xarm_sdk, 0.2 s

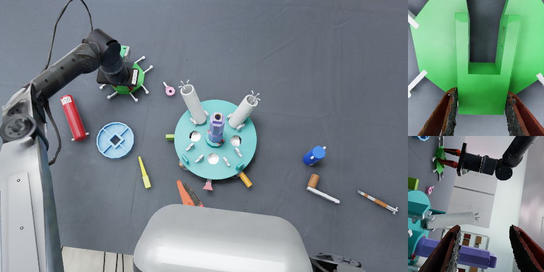R 263 75 183, 83 55 -6, -6 19 98, 41. L 553 301 21, -1 1 -100, 0 -100 -1, 38. Camera 159 23 1027, 26 3 -96, 10 -99 0
right.set_servo_cartesian([263.2, 75.4, 183.4, 93.2, 11.1, 124.2])
right.set_gripper_position(416)
left.set_servo_cartesian([552.8, 300.6, 21.2, -179.7, 0.3, 0.0])
left.set_gripper_position(386)

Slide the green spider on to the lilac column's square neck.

right.set_servo_cartesian([263.3, 75.6, 183.3, 93.2, 11.1, 124.3])
right.set_gripper_position(428)
left.set_servo_cartesian([551.3, 299.6, 36.8, -179.6, 0.3, -0.2])
left.set_gripper_position(243)
